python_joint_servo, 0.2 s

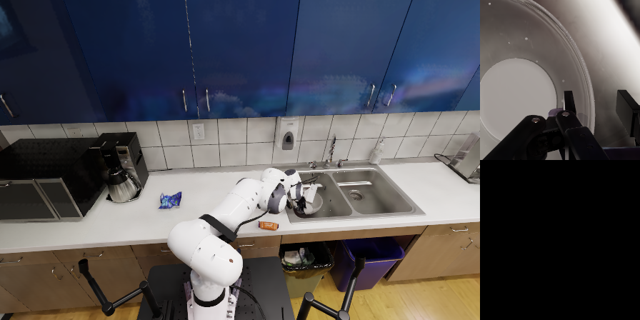R joints -39 79 -6 -58 -23 148 -81, 557 -571 131, -2 -39 -92, -85 49 -19, 40. Camera -404 -76 1219, 82 -7 -57, -8 -100 0
arm.servo_j([-0.680, 1.375, -0.107, -1.013, -0.401, 2.591, -1.411])
arm.gripper.move(0.040)

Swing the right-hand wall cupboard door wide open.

arm.servo_j([-0.673, 1.310, -0.111, -1.092, -0.408, 2.606, -1.402])
